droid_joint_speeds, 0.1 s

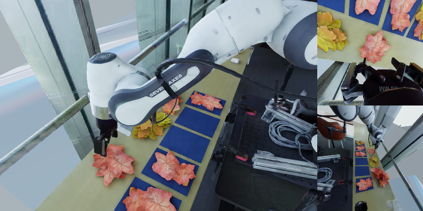R joints 24 60 6 -64 0 132 10, 696 381 114, 5 13 -99, -29 95 11, 90. Camera 345 637 682, 37 -64 -68, -87 -50 0

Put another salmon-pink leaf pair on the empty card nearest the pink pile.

[-0.06, -0.14, 0.06, -0.48, 0.03, 0.22, -0.01, 0.00]
